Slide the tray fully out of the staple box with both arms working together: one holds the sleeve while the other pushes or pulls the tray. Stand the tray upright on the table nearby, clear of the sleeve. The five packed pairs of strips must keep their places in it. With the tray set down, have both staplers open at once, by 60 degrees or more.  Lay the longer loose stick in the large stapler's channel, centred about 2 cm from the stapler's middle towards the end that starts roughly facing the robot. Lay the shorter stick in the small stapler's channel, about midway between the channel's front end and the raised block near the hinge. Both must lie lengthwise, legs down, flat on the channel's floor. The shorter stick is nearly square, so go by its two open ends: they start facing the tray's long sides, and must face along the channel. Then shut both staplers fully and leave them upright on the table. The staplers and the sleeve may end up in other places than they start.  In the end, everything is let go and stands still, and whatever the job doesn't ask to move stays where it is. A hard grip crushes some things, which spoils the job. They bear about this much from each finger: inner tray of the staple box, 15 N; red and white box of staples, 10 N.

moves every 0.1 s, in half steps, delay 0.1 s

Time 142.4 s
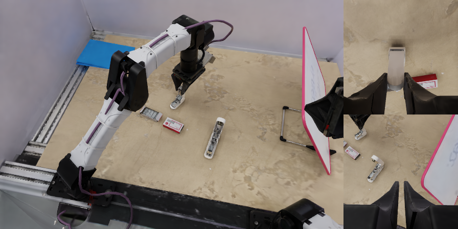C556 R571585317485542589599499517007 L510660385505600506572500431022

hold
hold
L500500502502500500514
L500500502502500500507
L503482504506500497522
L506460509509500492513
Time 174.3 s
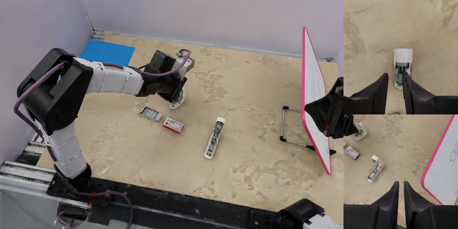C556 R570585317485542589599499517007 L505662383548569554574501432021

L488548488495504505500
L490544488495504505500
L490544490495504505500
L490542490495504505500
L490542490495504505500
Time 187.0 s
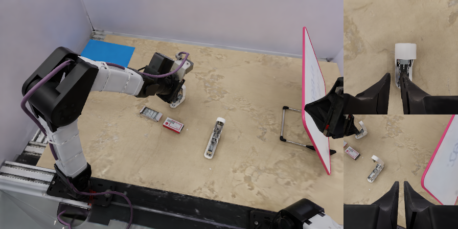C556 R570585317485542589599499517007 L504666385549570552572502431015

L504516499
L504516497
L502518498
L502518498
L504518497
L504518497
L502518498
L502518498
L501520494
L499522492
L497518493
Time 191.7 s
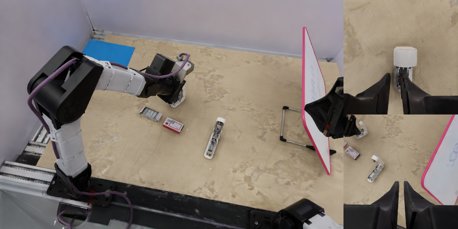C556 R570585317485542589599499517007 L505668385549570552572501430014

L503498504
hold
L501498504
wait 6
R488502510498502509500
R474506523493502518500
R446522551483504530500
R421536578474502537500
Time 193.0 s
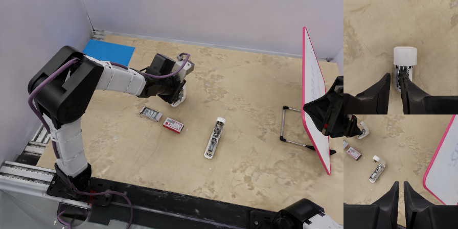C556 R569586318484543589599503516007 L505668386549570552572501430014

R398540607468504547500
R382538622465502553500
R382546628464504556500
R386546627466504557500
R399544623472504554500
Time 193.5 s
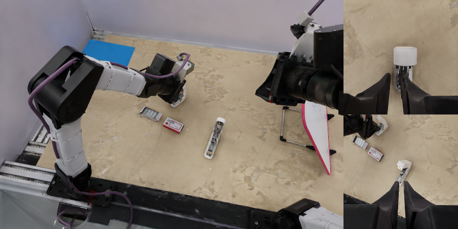C556 R552600339476563574596527508007 L505668386549570552572501430014

R410544617477504551500
R423548612480504546500
R433558608482502544500
R442568604479502541500
R446572602479502541500
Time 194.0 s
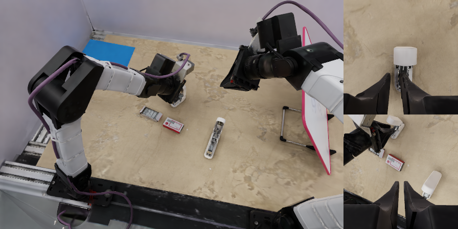C556 R538620360465573559588548493007 L505668386549570552572501430014

R447576599479502539500
R447578599479502539500
R449578597477502539500
R451578597477504539500
R453578594476504537500
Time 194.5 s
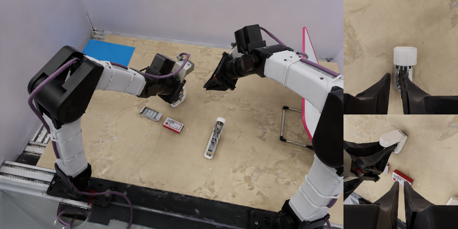C556 R531644377454577544577559478007 L505668386549570552572501430014

R454578590478504535500
R458574571479502528500
R465574551482502522500
R469554528487502517500
R471536520494502511500
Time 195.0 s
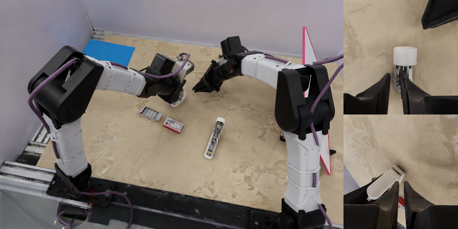C556 R524666391446577533568564464007 L505668386549570552572501430014

R468514516500500508500
R464502515503498507500
R466496513503496507500
R468498504503494506500
R474494501501494506500
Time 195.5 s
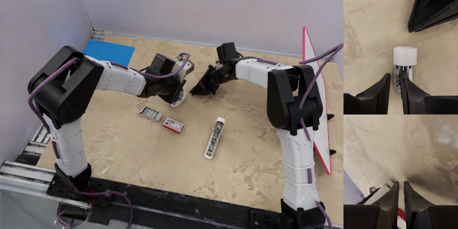C556 R522673393445577533566564461007 L505668386549570552572501430014

R480490500501496504500
R484486503501496506500
R484486503501496504500
R484486501501496504500
R486488501501496504500
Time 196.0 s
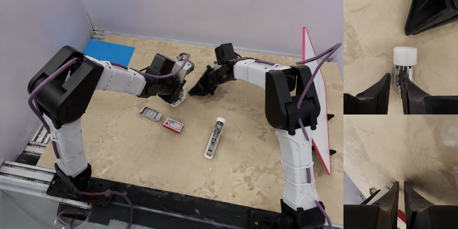C556 R521673393444576533566564461007 L505668386549570552572501430014

R487492496
R491496494
R493498493
R499500494
R501502496
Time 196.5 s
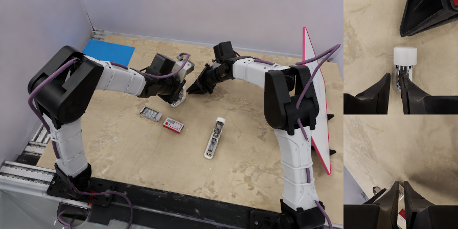C556 R519672394443575533565566463007 L505668386549570552572501430014

R502502498
hold
hold
hold
L502486502502500498500
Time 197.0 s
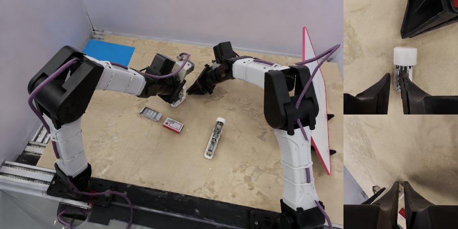C556 R519672393442575531565566462007 L505668386549570552572501430014

L503474504506500497500
L505466505507500495500
L505458505509500494500
R500500498 L503458507507500495500
R497500496 L503458506507500493500
R495500495 L503464506507500495500
R494500491 L505468505507500495500
R492500491 L502474502504500497500
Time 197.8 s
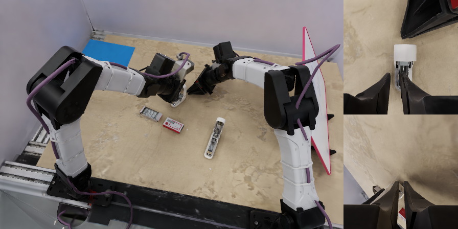C556 R519672393442575531565566462007 L505667386549569552572501430014

R492500489 L500478500502500500500
R494500491 L498482498500500500500
R496502491 L497482496
R498502490 L495484495
R498502490 L493484493
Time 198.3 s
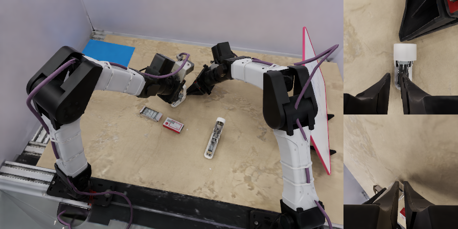C556 R517672392442576531565566462007 L505668385549570552572501430014

R498500490 L493486493
R497496493 L495486495
R499496494 L497486496
R499496494 L499486496
R501494496 L497486496
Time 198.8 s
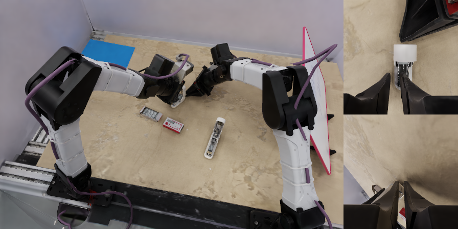C556 R517673391442576530565565461007 L504668385549570552572501430014

R501494496 L497486496
R502492498 L498486498
R501492496 L500488500
R502490498 L500490502
R500486500 L502490502
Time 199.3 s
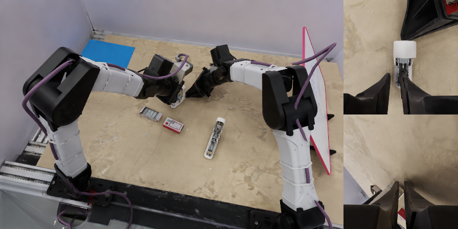C556 R517674391442576530565565461007 L504667384549570552572501430014

R500488502 L503490504
R501488504 L503492504
R501490506 L503492506
R501492504 L503494506
R500496502 L503496504
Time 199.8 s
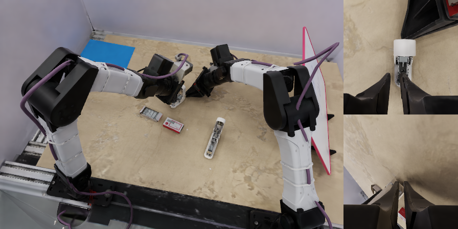C556 R517672391443576531566565462007 L504667384549570552572501430014

L505496503
L503496504
L503496504
L503496506
L503496504
L503496504
L503496504
L503496504
L503496504
L503496504
L503496504
L503496504
L502500502500500500500
R498500498 L500504500
R495500497 L500508500498500502500
R495500495 L498510498
R495500495 L498512498
R495502493 L498512498
R495504493 L498514498
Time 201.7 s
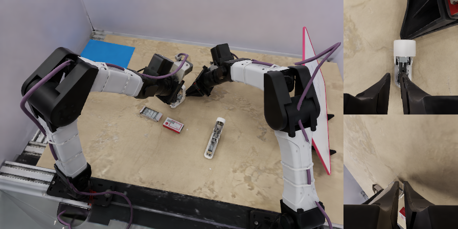C556 R516671391442575532565566463007 L504667384549570552572501430014

R497506493 L498514498
R497506494 L498514498
R499506494 L497514496
R497504496 L497514496
R499504496 L497514496
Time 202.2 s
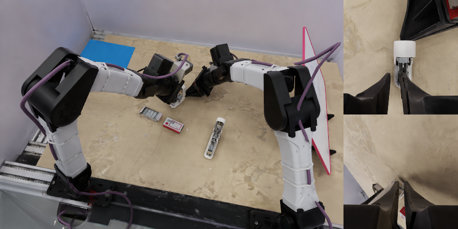C556 R516672390442575532565566463007 L504666384549570552572501430014

L497514496
L497514496
L497514496
L497512496
L497510496
L497506496
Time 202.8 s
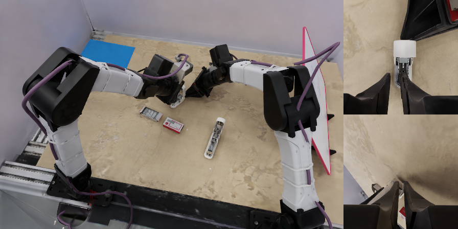C556 R516672390443576532566565462007 L504667384549570552572501430014

L497506496
L497504496
L497504496
L498504498
L497504496
L499504496
L499504496
L498504498
L498504498
L498504498
L500504498
L498504498
L498504498
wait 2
L505492505
L513480514502500498500
L513480516
L514478518
L514480518
L515482515
L515482517
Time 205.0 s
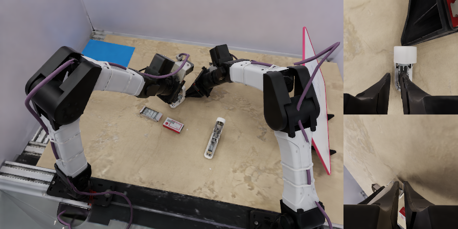C556 R516672390443576532566565462007 L505667385549570552572501430014

L515482517
L506492509500500500500
L500504498498500500500
L497504496
L499504496
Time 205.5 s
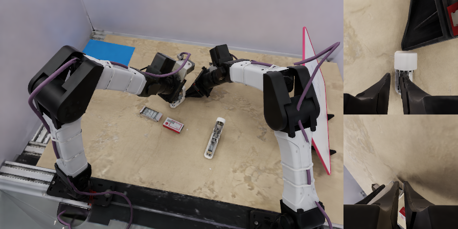C556 R516672390443576532566565462007 L505668386549570552572501430014

L498504498
L498502498
L498504498
L499504496
L499504496
L499502496
L498502498
L498502498
L498502498
L499502496
L499502496
L499502496
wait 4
L500488502502500500500
L503474504504500497500
L503464506505500495500
L503456507507500495500
L505452507509500492500
L507448507509500492500
L508450509511500492500
L508450511511500492500
L508456513511500492500
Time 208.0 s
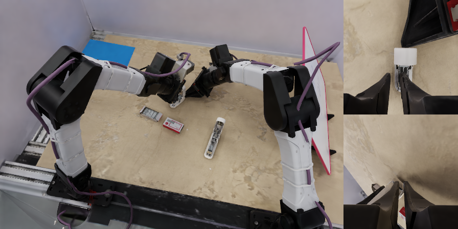C556 R516672390443576532566565462007 L505667385548571551572501430014

L508462513509500492500
L510468512509500494500
L510468512509500494500
L510468510509500492500
L508468513509498492500
L508468513509498492500
L510466512509500492500
L509466515509500492500
L509466515509500494500
L510468512509500494500
L510470512507500495500
L508474513507500495500
L506480511505500495500
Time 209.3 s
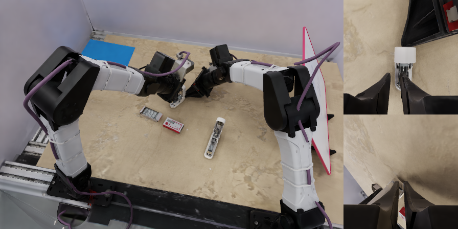C556 R516672390443576532566565462007 L505666385549570552572501430014

L508486509
L508490509
L507492507
L505492507
L505494505
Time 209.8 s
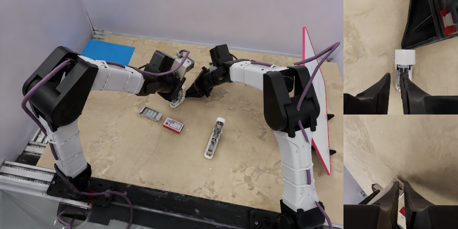C556 R516672390443576532566565462007 L505664386550569553572502430014

L504498501
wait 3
R500490508502500502500 L500482500502500500500
R497480517507500503500 L502460500504500497500
R502480520504500501500 L504450497507500493500
R506478521 L501446494510500490500
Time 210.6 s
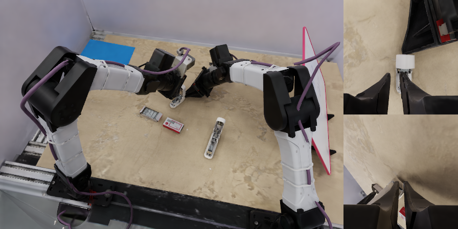C556 R516672390443576532566565462007 L506661387551566555572502430014

R508470523 L491478475512500488495
R510466522502500502500 L482512459512500486495
R511464514500500500500 L471552440503502493493
R512460508496500501500 L468564439
R509458506 L482540461
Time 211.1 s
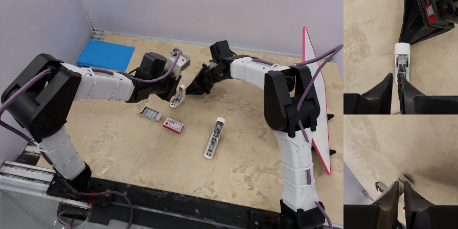C556 R516669391443576531566565462007 L503658382555559559572502430005

R508450509502500502500 L494520477
R505446513507500503500 L502504489
R501446518509500504500 L502506489
R502456520509500504500 L499512486
R502468520507500503500 L497514484
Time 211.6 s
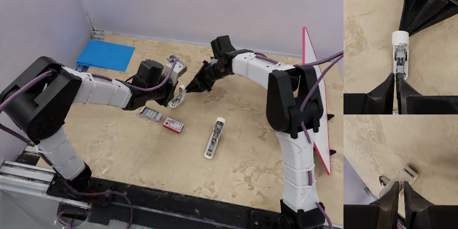C556 R516664390443577530566564461007 L502660381556557560572503430003

R503478516507500503500 L497516484494500501500
R503480516 L495512487494500501500
R503482518507500503500 L499506492
R503482518507500503500 L499506494
R503482516507500503500 L497506496
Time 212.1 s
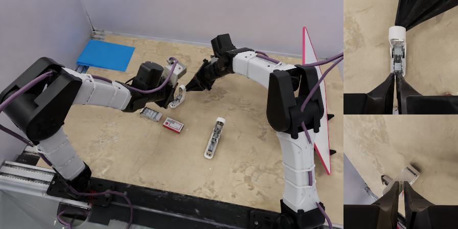C556 R516662390443577530566564461007 L502661379556557559572501430003

R503484514 L497506496
R501492508 L497506496
R501496504 L498504498
R498496502 L498504498
L498504498
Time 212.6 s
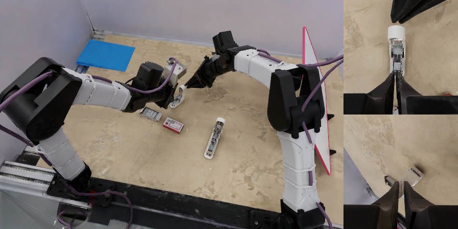C556 R517660392442575532565566463007 L502661379557558559572501430003

hold
hold
hold
hold
hold
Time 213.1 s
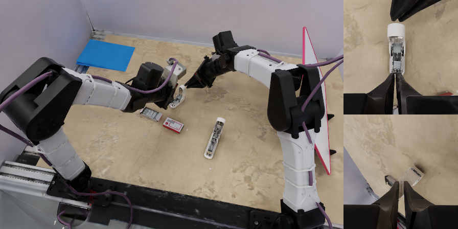C556 R516660392442575532565566463007 L502661378556558558572501430003

hold
R499504504 L503496506497500505500
R499508506502502502500 L504492509494502509500
R500522508 L507494517486502515508
R501538508504502501500 L509494525483502517508
R502558502 L504520520480502522510
R504578491496504499500 L493552507475504527505
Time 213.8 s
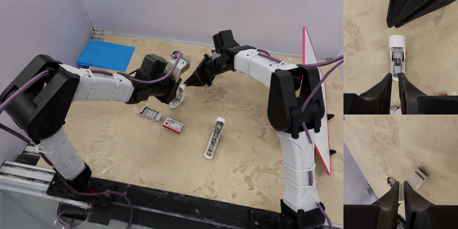C556 R516660394441573535564568466007 L504658381554563556571500430011

R503582481491504498500 L493556505482504522500
R500580478489504498500 L499540514490502512500
R496570476489504496500 L503520518499502506500
R491562473487504496500 L506508521
R489556474487504496500 L504506522
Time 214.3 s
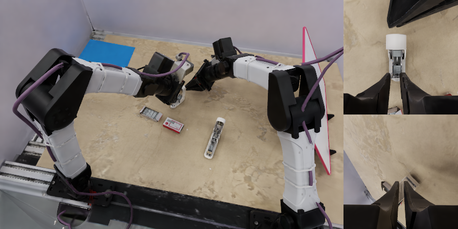C556 R516665393441572536564569467007 L504664381549572549571500429014

R489554474487502496500 L504506520
R493552475487504496500 L504504520
R494548477487504496500 L504502520
R494548477487504496500 L504502520
R494546477487502496500 L504502520
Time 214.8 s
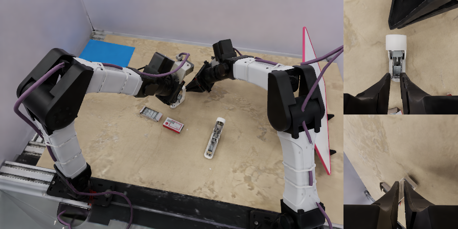C556 R516666393441572536564569466007 L504665381549572549571500429014

R494546477489502496500 L503502518
R494542479489502496500 L500502512
R497536484491502496500 L501498508
R499526494493502497500 L503496506
R504518499 L503496504
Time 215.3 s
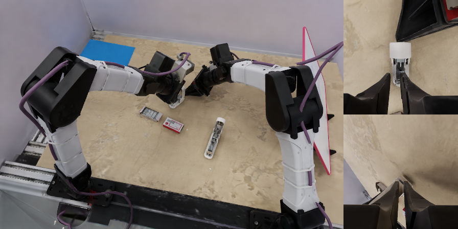C556 R515670390442574534564567463007 L504665383549572549570501429014

R504512499 L503496504
R502504502
R502496502
R502496502
R500496502
R500496500
R500496500
R500496502
R500496500
R498496500
R498496500
R500496500
R500496502
R500496502
R498496500
R498496500
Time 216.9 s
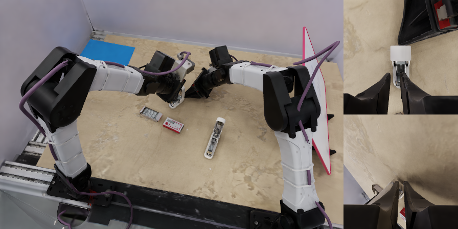C556 R515672389443575532565566461007 L504665383549572550570501429014

R498496502
R498496502
R498496502 L500502500
R498496502
L498504502500498498500
L498504502
L499508504
L496510503
L496514501
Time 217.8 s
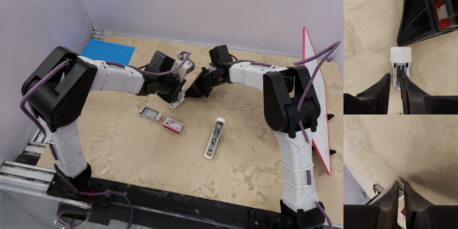C556 R515672390443575533565566461007 L505665384549571550570502429014

L494516499
L495518497
L493520495
L492522491
L490522490
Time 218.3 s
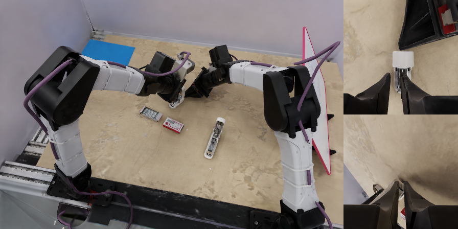C556 R515672390443575533565566461007 L505666385550570551570502429014

L488522488
L488522488494498503500
L487522486494498503500
L487522486494498503500
L487520486494498503500
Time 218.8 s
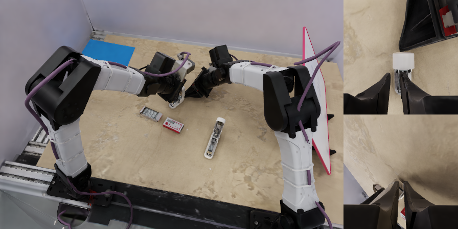C556 R515672390443575533565566461007 L505666385550570551570502429014

L488518488494498503500
L493512493
L495506497
L495504497
L495504497
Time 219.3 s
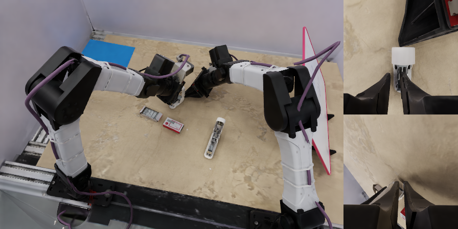C556 R515672390443575533565566462007 L504668384549571550571501429014

L498504498
L498502498
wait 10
L500488502502500498500
L503474504506500497500
L503466506507500495500
L505458507509500494500
L505458507509500492500
L505458507509500492500
L507460507509500492500
L507460507509500494500
L507460507509500494500
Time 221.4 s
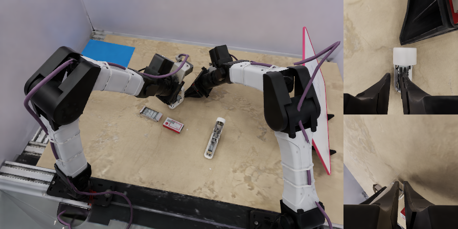C556 R515672390443575533565566462007 L504668384549572550571501430014

L507464507509500494500
L507474505505500495500
L507490503
L504502501
L504502501
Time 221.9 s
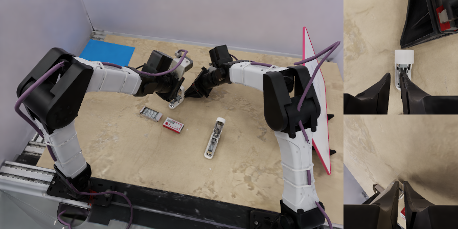C556 R515672390443575533565566462007 L504663384550569553571501430014

L504502501
L505502503
L503502504
L503502504
L503502504
L503502504
L503502504
L503502504
L503502504
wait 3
L500484498502502498500
R498500498 L497470496504502497500
R497500496 L492472491502502500500
R497500496 L490474488
L487474486500502502500
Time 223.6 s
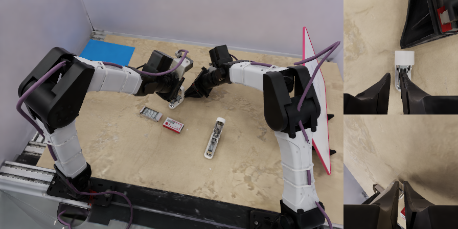C556 R515672390443575533565566462007 L504663384550569552571501430014

L487476484
L486498482497502505500
L487516484495502505500
L487518486495502505500
L485520486497502505500
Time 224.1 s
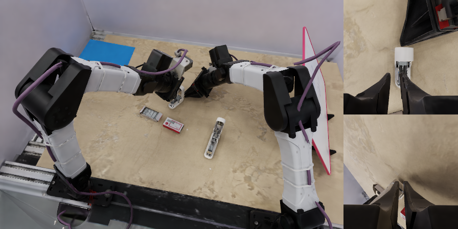C556 R515672390443575533565566461007 L504662384550569552571501430014

L485522485495502505500
L485524483495502505500
L485524483495502505500
R498496502 L485524483495502505500
R498496502 L485524483495502505500
R498494502 L485524485495502505500
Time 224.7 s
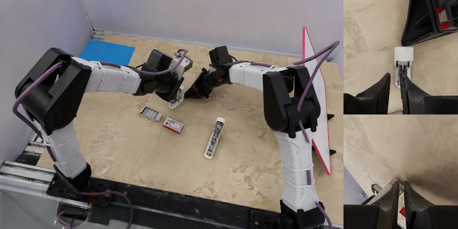C556 R515673389443576532565565461007 L503663384550570552571501430014

R498494502 L487520486
R498494502 L493510493
R500494502 L498504498
R500494502 L500500500
R500496502
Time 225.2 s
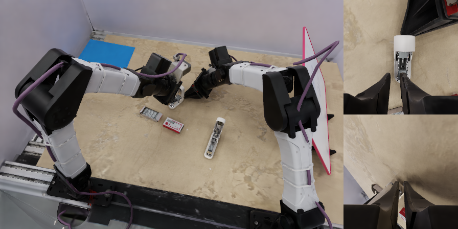C556 R515673389443575532565566461007 L501665382548572550572501430014

R500496502
R500496502
R500496502
R500496502
hold
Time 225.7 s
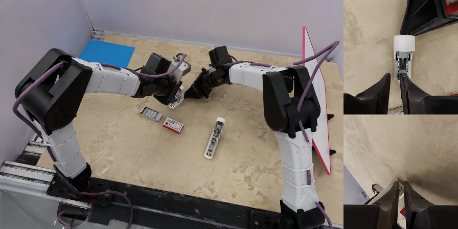C556 R515672389443575532565566461007 L501665382548572550571501430014

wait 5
L502502502
L503504504502500498500
L503508504
L503512504
L500516502
L500518500
